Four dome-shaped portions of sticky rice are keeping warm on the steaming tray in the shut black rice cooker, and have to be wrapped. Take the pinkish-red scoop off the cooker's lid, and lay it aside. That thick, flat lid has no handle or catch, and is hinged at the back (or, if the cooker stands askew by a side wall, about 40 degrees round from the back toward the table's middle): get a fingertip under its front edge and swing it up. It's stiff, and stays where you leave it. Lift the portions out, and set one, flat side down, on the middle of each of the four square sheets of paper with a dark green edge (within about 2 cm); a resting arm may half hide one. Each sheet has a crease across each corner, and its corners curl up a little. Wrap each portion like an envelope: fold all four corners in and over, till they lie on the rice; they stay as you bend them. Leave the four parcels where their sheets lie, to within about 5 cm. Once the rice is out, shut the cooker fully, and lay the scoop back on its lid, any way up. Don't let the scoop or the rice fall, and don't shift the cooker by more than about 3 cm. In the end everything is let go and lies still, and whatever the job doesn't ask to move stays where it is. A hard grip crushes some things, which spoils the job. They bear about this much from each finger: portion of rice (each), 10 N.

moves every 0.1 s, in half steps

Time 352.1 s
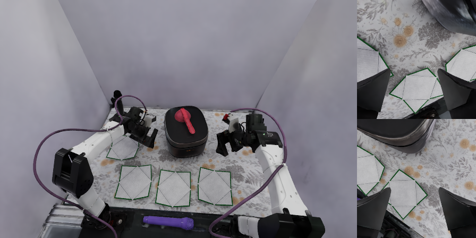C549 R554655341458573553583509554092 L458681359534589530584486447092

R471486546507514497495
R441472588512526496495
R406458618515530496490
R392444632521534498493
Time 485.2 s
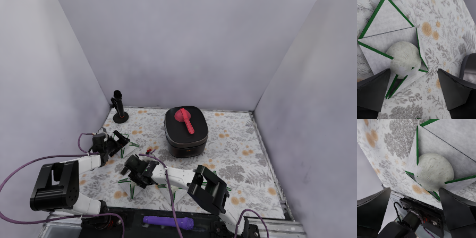C549 R438697319452580535576558470092 L416700370506558581576445534092

R528434495507494493500 L499450463487514501500
R544404531534484497500 L480438486494538508500
R557372569560476501500 L466424525508562513500
R566374612584466505500 L443446572521576519500
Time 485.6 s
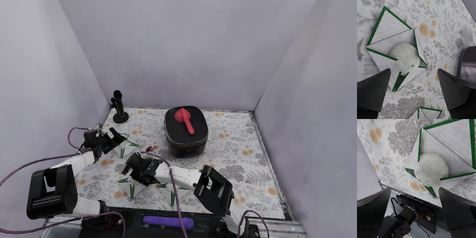C549 R441692319452579537579558479092 L412693369513560579580447528092

R576398640598462507500 L440484590523586523500
R573446626588464500500 L450506582518578523500
R565478599574466495500 L458502575517566521500
R543488564552472495500 L471486560519548518500
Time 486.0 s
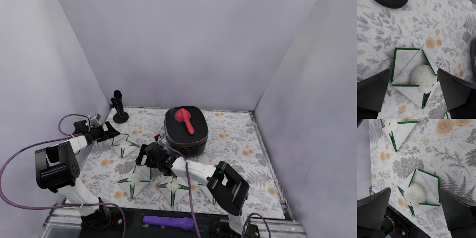C549 R456687338446563555580558513092 L398694386533556576589455494092

R528486541540476499500 L477480555520534516500
R510494514522484500500 L492496526512520508500
R502514497508492498500 L502510508503508502500
R498508492 L506506502
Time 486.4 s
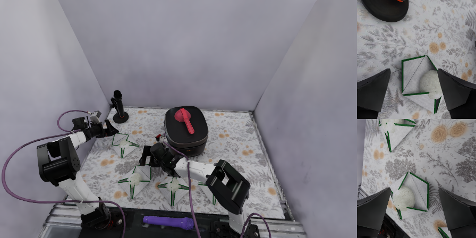C549 R458690340443560556580555523092 L396695390537554576590459485092

R499504497 L506498502
R499504497 L506498502
L506498502
L506498502
R499504497 L506498502
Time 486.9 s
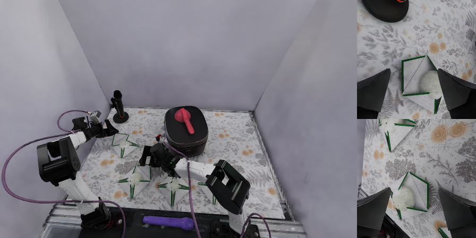C549 R458690340443560556580555523092 L396695390537554576590459484092

L506498502
L506498502
L504498501
L504498501
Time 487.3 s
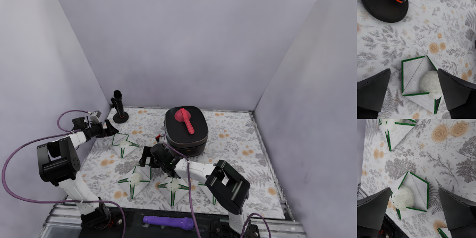C549 R458690339442559556580555524092 L396695390537553576590459484092

hold
hold
hold
R490520500502504501500 L511504522502508501500
R479538502502506504500 L521506544506514502500
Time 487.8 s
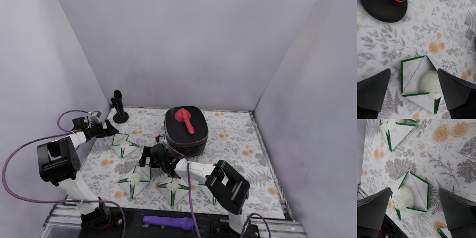C549 R457691339442559556580555525092 L396695391539553575590459483092

R476552500501506503500 L519530540506510502500
R480556501499508502500 L517546524506506502500
R491542503497508501500 L510542507503500502500
R495526507499510502500 L504538501502496501500
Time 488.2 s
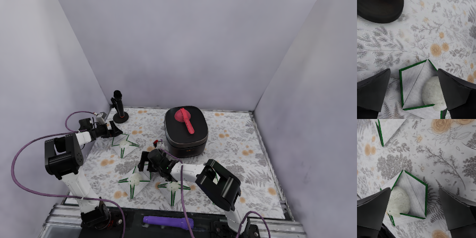C549 R454700338443560556581554525092 L400703394542553574589459479092

R483506503499510502500 L513504499503494502500
R470494498498510499500 L518474498507492505500
R461490490498508499500 L530462492505492503500
R456484489496508499500 L534452487505492503500
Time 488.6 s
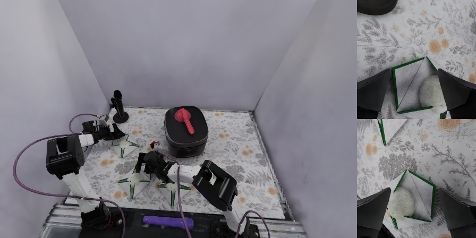C549 R450700335443560556581553525092 L404705392543553573588458479092

R465458483497510501500 L534440475502490504500
R470432479499512504500 L531436466501490503500
R461430465499510504500 L537430460505490503500
R448428452501510506500 L544432458510490502500
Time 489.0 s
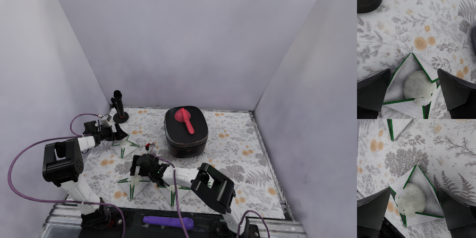C549 R444698330444561556582552524092 L411699386542552574589459478092

R438444452502508508500 L545458456510490502500
R436468456502508508500 L541478462510490502500
R458504476500508507500 L520514478504492501500
R480538494498508503500 L506544487499492502500
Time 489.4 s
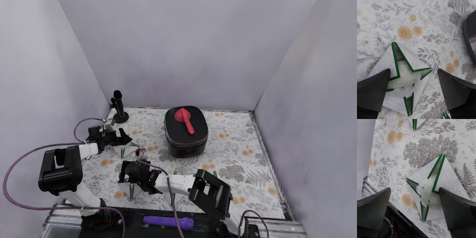C549 R435693321441558557579555527092 L419699379543551574588459477092

R498550506497510501500 L497544493497490501500
R505554503495508497500 L500550490491492499500
R510554500492506494500 L496542485488490499500
R511552495490504493500 L498538482484492499500
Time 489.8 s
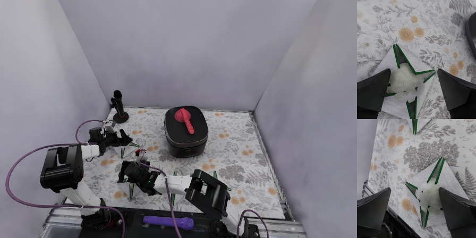C549 R434694323441554560578556526092 L419701380542548577589462475092

R528502498489498488500 L481502475474486502500
R544454504491492482500 L463466472465482508500
R582436487500478461500 L450438477461464539500
R611418463510462446500 L446416487464450573500
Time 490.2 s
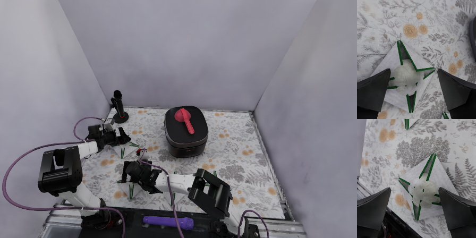C549 R439694322445562556583547529092 L416697379533559574593465486092

R618400443528448442500 L452416496473444598500
R621406428538440439500 L463430494475444607500
R619438427538442439500 L459462486471440604500
R611462428534446436500 L451476483470436603500
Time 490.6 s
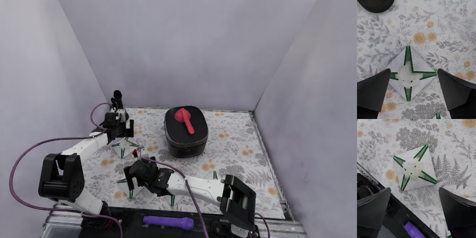C549 R453679311445565552579522557092 L420685382494570571600507502092

R594476448529460447500 L457476492477442593500
R580474468524472458500 L465474498484450583500
R554480486517482475500 L473470501493460563500
R534486497510490485500 L482464509501468544500
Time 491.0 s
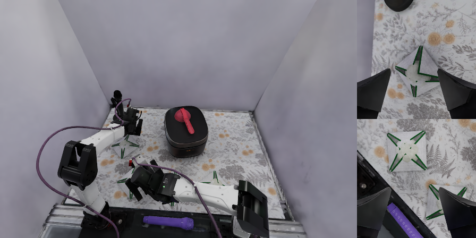C549 R460677305447569549570502572092 L422685385461568562590541512092

R522490503506496492500 L477480506503478527500
R519490504503500495500 L473498501503484514500
R518490503 L469502493502488508500
R518490503 L470498494502488508500
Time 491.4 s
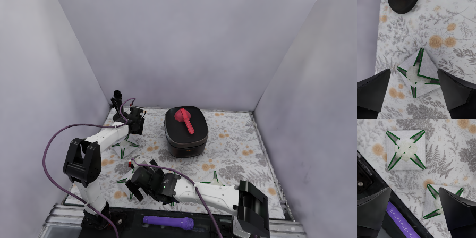C549 R461678305448570549568500573092 L422685386456566561588545514092

R516488501 L470498494502488508500
R515488503 L475494495503488509500
R515486503 L475494495503488509500
R512486504 L475494495503488509500
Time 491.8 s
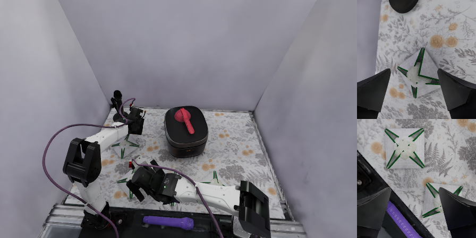C549 R462677304449570549568499573092 L422685386455565561588546515092

R507488505 L476496496503490507500
R504494505 L481496496501492506500
R502502504 L488498496502494504500
L496498499
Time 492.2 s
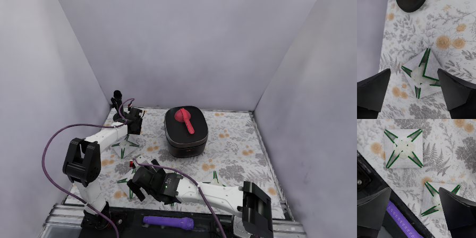C549 R463676305449570550569498573092 L419685386451564560586548519092

hold
hold
L504500501
L504500501
L504500501
L504500501
L504500501
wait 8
L501520503504500498500
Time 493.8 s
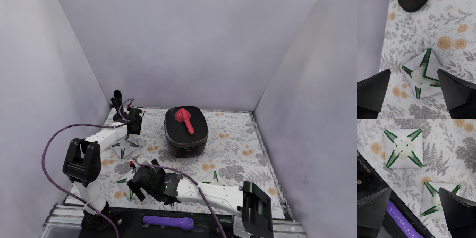C549 R463676305449570550569498573092 L419685386450563560585548520092

L502540508507498497500
L501554503
L501556498503498499500
L498540499
